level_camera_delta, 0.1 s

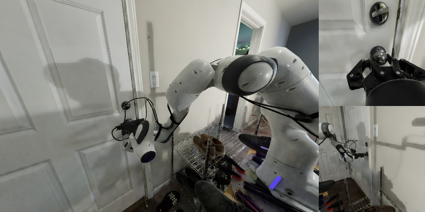R -235 308 602, -51 -1 86, 86 1 51, 54. Camera 525, -1 27 96, 100 4 0

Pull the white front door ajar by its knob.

R512501475499504498460
